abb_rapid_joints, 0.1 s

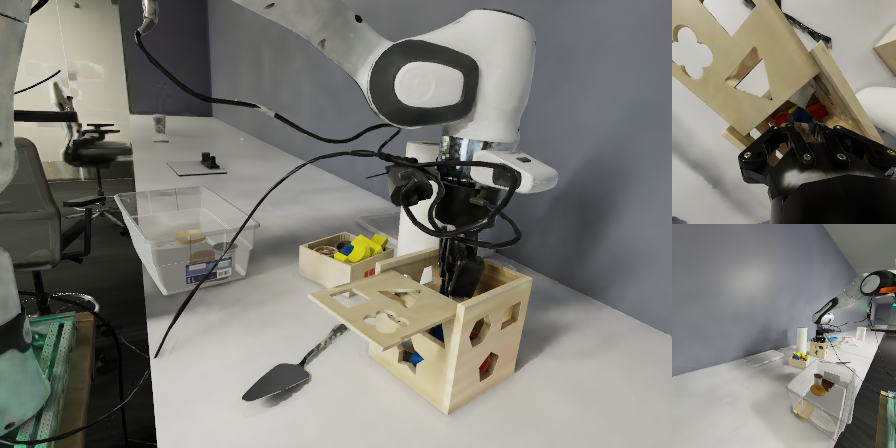R joints -9 18 -16 -106 6 123 2, 567 -253 92, -3 1 -100, 49 87 -1, 31. Camera 209 -628 359, 42 85 -31, 90 -43 5
MoveAbsJ [-9.2,18.5,-16.1,-106.2,5.6,123.1,2.4], vmax, fine, tool0;
g_MoveTo 31.2;

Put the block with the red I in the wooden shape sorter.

MoveAbsJ [-9.2,18.5,-16.1,-106.2,5.6,123.2,2.4], vmax, fine, tool0;
g_MoveTo 0.0;
